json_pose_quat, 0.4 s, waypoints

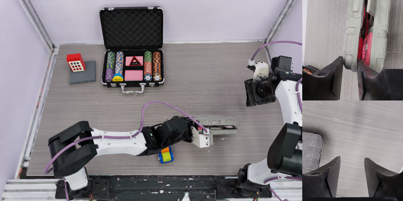R 306 -367 135, 40 10 -91, 22 -98 -1, 39. L 223 -116 131, 49 -75 -44, -73 -8 -67, 24. Camera -156 19 971, 49 2 -87, 0 -100 -2
{"right": {"position": [0.306, -0.367, 0.135], "rotation": [0.027, -0.972, -0.106, -0.206], "gripper": 0.039}, "left": {"position": [0.223, -0.116, 0.131], "rotation": [0.036, 0.515, -0.676, 0.526], "gripper": 0.024}}

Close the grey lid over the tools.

{"right": {"position": [0.305, -0.367, 0.135], "rotation": [0.028, -0.973, -0.105, -0.204], "gripper": 0.040}, "left": {"position": [0.220, -0.107, 0.102], "rotation": [-0.065, 0.497, -0.675, 0.541], "gripper": 0.042}}
